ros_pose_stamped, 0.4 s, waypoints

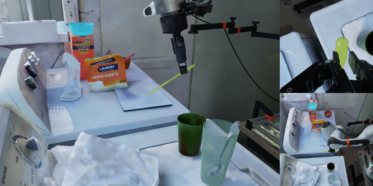R 452 -168 210, -21 14 -97, 39 92 5, 20. Camera 817 486 445, -30 -87 -39, -94 33 0
pose: {position: {x: 0.4520, y: -0.1679, z: 0.2104}, orientation: {x: -0.197, y: -0.972, z: -0.051, w: 0.116}}
gripper: {position: 0.0196}

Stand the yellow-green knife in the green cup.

pose: {position: {x: 0.4673, y: -0.0664, z: 0.2662}, orientation: {x: -0.249, y: -0.890, z: -0.119, w: 0.364}}
gripper: {position: 0.0003}
